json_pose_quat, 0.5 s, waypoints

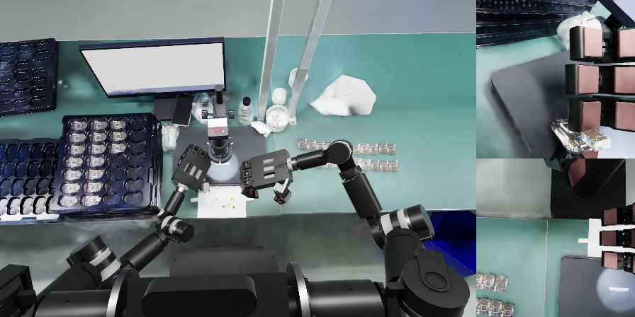R 373 -190 230, -79 30 -54, 61 45 -65, 74, tips -30 89 165, -12 167 191, -17 191 168, -15 210 139. L 554 90 29, 23 -68 -70, -96 -28 -4, 0, tips -14 -101 156, -23 -89 112, -30 -107 88, -29 -126 65. Camera 60 -48 1466, 34 -2 -94, -4 -100 1
{"right": {"position": [0.373, -0.190, 0.230], "rotation": [0.463, -0.508, -0.716, 0.123], "gripper": 0.074, "thumb": [-0.030, 0.089, 0.165], "index": [-0.012, 0.167, 0.191], "middle": [-0.017, 0.191, 0.168], "ring": [-0.015, 0.210, 0.139]}, "left": {"position": [0.554, 0.090, 0.029], "rotation": [0.218, 0.734, -0.557, 0.322], "gripper": 0.000, "thumb": [-0.014, -0.101, 0.156], "index": [-0.023, -0.089, 0.112], "middle": [-0.030, -0.107, 0.088], "ring": [-0.029, -0.126, 0.065]}}

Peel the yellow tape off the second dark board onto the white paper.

{"right": {"rotation": [0.464, -0.511, -0.713, 0.121], "index": [-0.012, 0.166, 0.191]}, "left": {"position": [0.556, 0.089, 0.027], "rotation": [0.219, 0.734, -0.556, 0.322], "gripper": 0.013, "thumb": [-0.016, -0.100, 0.156], "index": [-0.031, -0.109, 0.130], "middle": [-0.038, -0.132, 0.109], "ring": [-0.037, -0.150, 0.084]}}
